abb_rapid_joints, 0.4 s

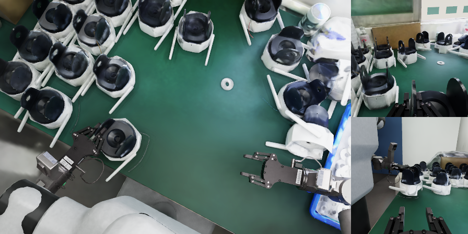R joints 35 67 -65 -91 68 -28 78, 283 -125 182, -24 97 1, 97 24 0, 38. L joints 84 1 -19 -131 -20 -36 -28, 195 272 148, 97 -22 -8, -22 -98 -1, 12. Camera 163 23 965, 19 10 -98, 46 -89 0
T_ROB_R: MoveAbsJ [35.0,66.6,-64.8,-90.7,68.3,-27.7,78.4], vmax, fine, tool0;
T_ROB_R: g_MoveTo 37.9;
T_ROB_L: MoveAbsJ [83.8,0.7,-19.0,-130.6,-20.3,-36.3,-27.8], vmax, fine, tool0;
T_ROB_L: g_MoveTo 11.6;

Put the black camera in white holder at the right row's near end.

T_ROB_R: g_MoveTo 38.5;
T_ROB_L: MoveAbsJ [88.1,-2.5,-17.2,-129.4,-20.5,-41.1,-21.1], vmax, fine, tool0;
T_ROB_L: g_MoveTo 0.0;
